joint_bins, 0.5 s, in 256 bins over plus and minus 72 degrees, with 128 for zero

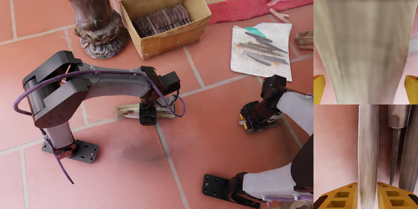R joints -6 98 53 -44 3 56, 269 -335 21, -1 -6 -100, -88 -48 4, 17. L joints -48 110 67 -49 0 27, 216 59 22, -1 2 -100, -97 -25 1, 84. Camera -5 -6 709, 35 5 -94, 24 -97 3

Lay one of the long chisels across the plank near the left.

157 107 125 112 132 136 0 140 109 125 114 128 98 232
